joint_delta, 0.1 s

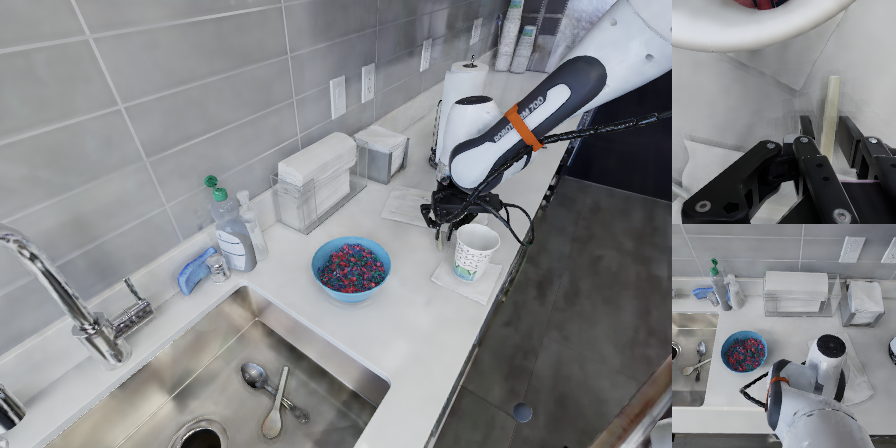R joints -25 26 19 -125 -15 149 45, 555 -43 22, -1 1 -100, 65 76 0, 26. Camera 156 507 584, 67 -39 -63, -53 -85 -4

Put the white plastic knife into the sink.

R514525487518484513516501
